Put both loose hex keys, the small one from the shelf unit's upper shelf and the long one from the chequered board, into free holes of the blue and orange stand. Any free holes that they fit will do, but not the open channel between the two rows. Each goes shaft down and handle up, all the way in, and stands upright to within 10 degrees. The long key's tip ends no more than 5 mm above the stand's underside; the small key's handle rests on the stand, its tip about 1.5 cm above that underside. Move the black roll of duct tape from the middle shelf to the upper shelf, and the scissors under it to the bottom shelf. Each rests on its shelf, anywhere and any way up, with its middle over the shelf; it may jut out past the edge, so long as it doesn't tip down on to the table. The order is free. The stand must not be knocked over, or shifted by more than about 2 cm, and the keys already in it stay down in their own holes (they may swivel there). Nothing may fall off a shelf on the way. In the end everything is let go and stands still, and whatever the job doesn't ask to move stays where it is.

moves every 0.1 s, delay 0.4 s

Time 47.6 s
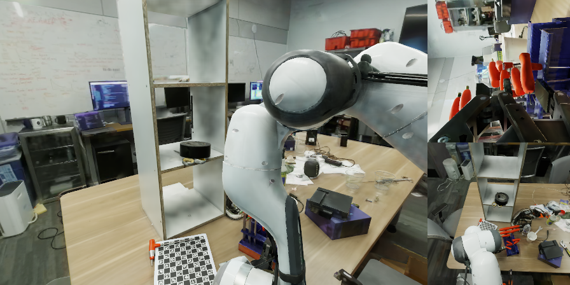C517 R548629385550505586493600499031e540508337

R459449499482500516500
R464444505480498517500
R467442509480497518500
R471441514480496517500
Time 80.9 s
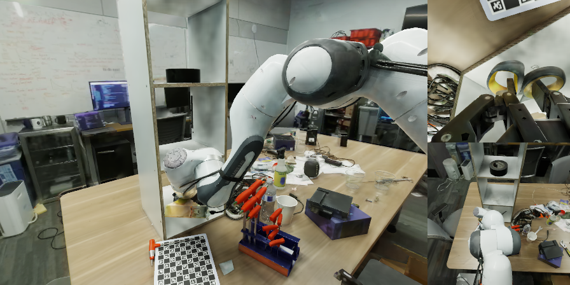C517 R480629432510584554401505511022e554502350

R490524524505501502490
R491521518504500502490
R493519514504499502490
R494517511503499501490
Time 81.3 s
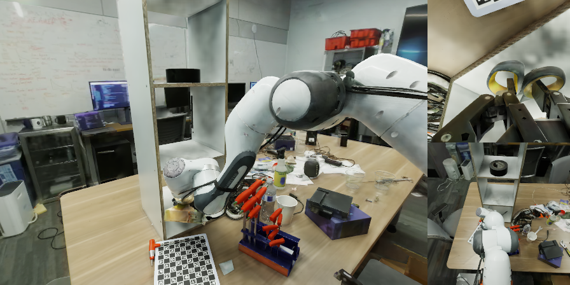C517 R478638440511583555401503514022e551514354

R496513508503499501490
R497511506503499501490
R498510505503499501490
R498510504503499501490
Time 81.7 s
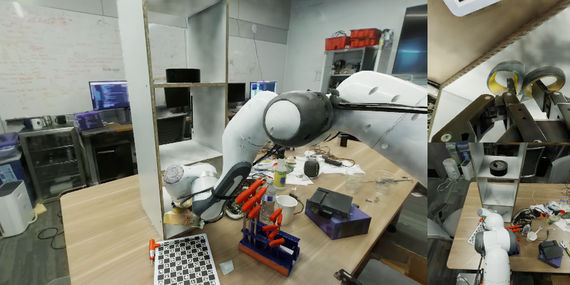C517 R477644444511582556401502516022e550522356

R499511503
R499511503
R499508503
R499506503502499501490
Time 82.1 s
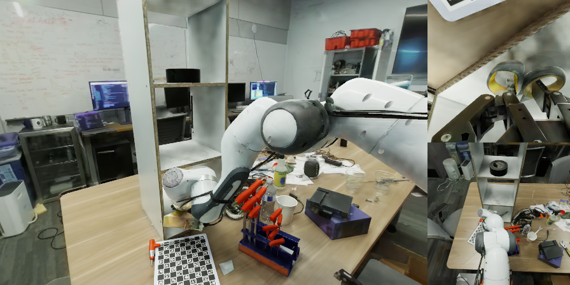C517 R476647445511582556401502516022e549526356

R499503503502499502490
R499502503502499501490
R499502502
R500502502
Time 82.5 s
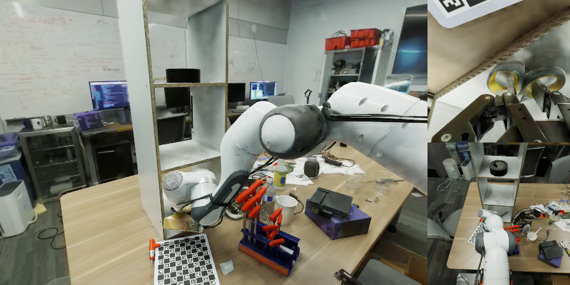C517 R476650445511582556401502516022e548528356

R500502501
hold
hold
hold
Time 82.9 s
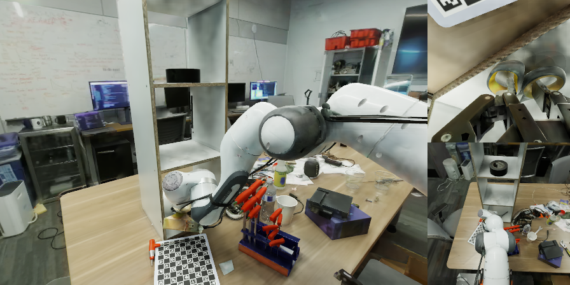C517 R476650445511582557401502516022e548528356

hold
hold
hold
hold
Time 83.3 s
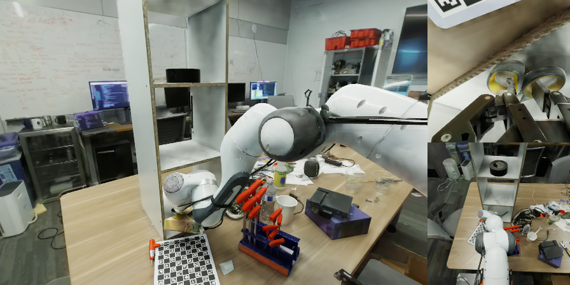C517 R476651446510581558401501515022e548529356

R501500500500500500518
R501499500500500500518
R501500500500500500518
R500500499500500500511
hold
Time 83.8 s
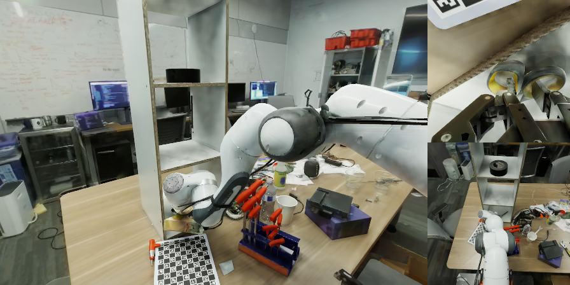C517 R475651446509581558401501515022e548529356

hold
hold
hold
hold
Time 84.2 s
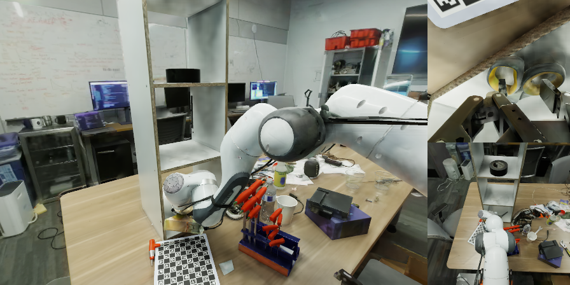C517 R476650446509581558401501515040e548529356

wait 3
R501487495500500500482
R500475490499499500482
R504468477495496499485
R508465465491493499493
R513468456487491498500
R513476448486489497500
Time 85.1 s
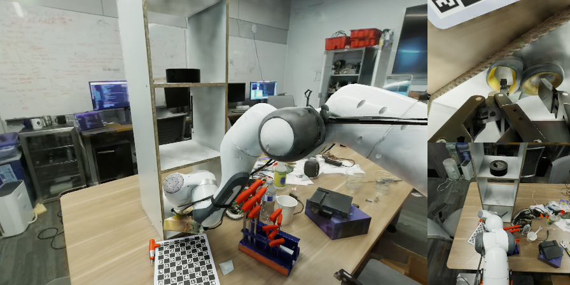C517 R475650446509581558401500515033e548527356

R512482443486487498500
R509488440486486498500
R508491452489489498500
R502495455490489498500
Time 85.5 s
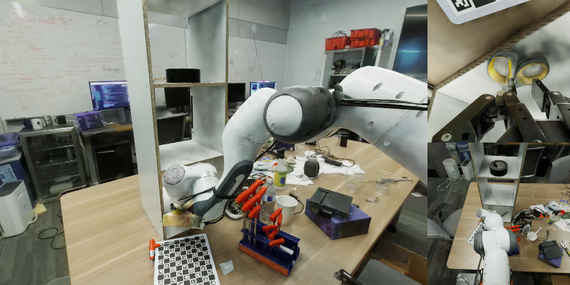C517 R475642439506583555400501509021e550518355

R496498457491488498500
R491500458491488499500
R491500462491489499500
R494498475493492499500
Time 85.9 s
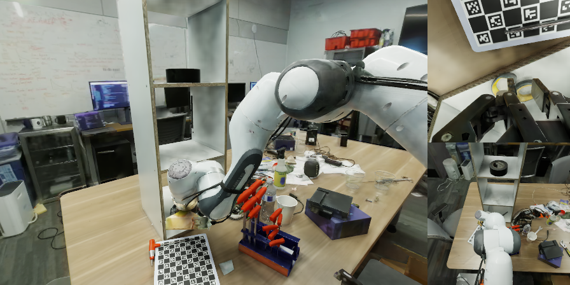C517 R476640425501588547400503497021e554508354

R495497481494493500500
R495497485495494500500
R494497485495494501500
R494497486495495501500
